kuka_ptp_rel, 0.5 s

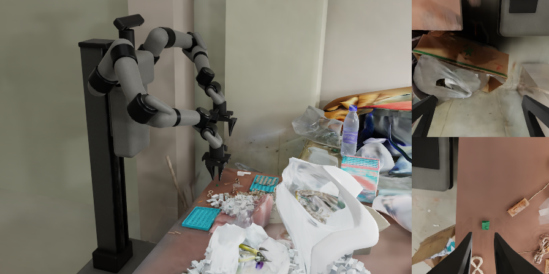R joints -48 33 -77 -109 -13 62 -57, 375 -49 34, 0 1 -100, 99 11 0, 22. L joints -53 73 -74 -141 -7 58 -57, 309 181 135, 2 -1 -100, -100 0 -2, 90. Camera 927 -1648 819, -33 88 -34, 94 35 0

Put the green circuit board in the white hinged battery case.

R: PTP_REL {A1 0.62, A2 -0.26, A3 0.01, A4 0.88, A5 -0.26, A6 -0.50, A7 0.37}
R: GRIP(22.6)
L: GRIP(89.4)
